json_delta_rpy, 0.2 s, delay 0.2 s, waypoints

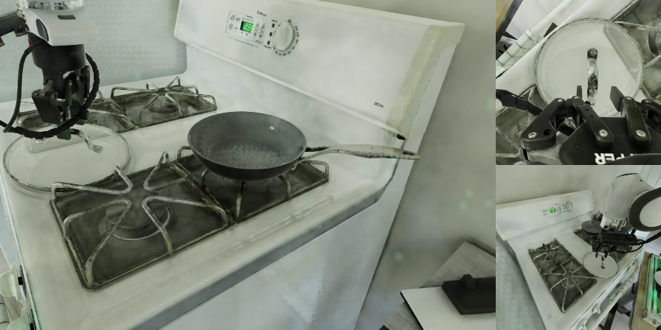R 386 165 76, -4 13 -99, 81 59 4, 49. Camera 148 -410 351, 68 51 -53, 62 -78 5

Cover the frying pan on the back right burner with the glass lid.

{"arm": {"position": {"x": -4.7, "y": 0.4, "z": -8.3}, "rotation": {"roll": 0.0, "pitch": -0.1, "yaw": 0.5}, "grip": 0.45}}
